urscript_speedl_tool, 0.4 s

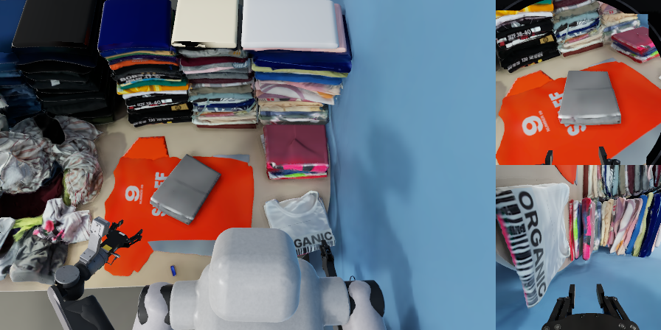R 271 1125 226, -11 23 97, -2 -97 23, 31. L -395 1093 281, 33 59 73, 90 4 -44, 70. Camera 1252, 1 90 43, 100 -1 0

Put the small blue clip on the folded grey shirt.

speedl(in_tool([0.000, 0.000, 0.000, 0.00, 0.00, 0.00]), a=5) # right
rq_move(139) # right
speedl(in_tool([-0.148, 0.196, 0.072, -0.72, -0.23, 0.71]), a=5) # left
rq_move(0) # left
